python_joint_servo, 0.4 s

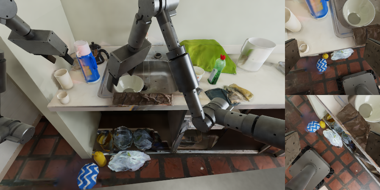R joints 165 -117 -79 -82 8 119 -4, 535 34 314, 30 30 -91, 70 -71 0, 78. L joints 28 96 -93 -99 -18 123 -21, 645 299 343, 47 -13 -87, -25 -97 0, 78. Torso joints 403. Base. Head -6 45. Camera 84 -7 657, 70 -6 -71, -10 -100 -1
right.servo_j([2.886, -2.039, -1.383, -1.430, 0.145, 2.080, -0.072])
right.gripper.move(0.078)
left.servo_j([0.486, 1.667, -1.620, -1.734, -0.315, 2.149, -0.368])
left.gripper.move(0.078)
torso.move(0.403)
base.move(0.000, 0.000, 0.000)
head.move(-0.103, 0.785)

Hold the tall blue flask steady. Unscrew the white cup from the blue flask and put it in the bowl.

base.move(0.020, -0.004, 0.006)
